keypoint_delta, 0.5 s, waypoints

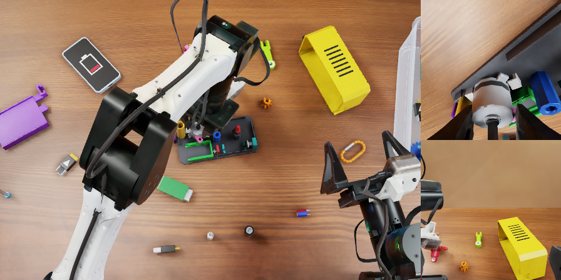R 243 704 227, -22 0 98, 97 9 22, 95. L -12 866 310, -19 96 -20, 82 5 -57, 30. Camera 906, 1 95 31, 100 -1 0

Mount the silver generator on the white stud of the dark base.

R500500500500500500500500500 L498504499479500519529504485
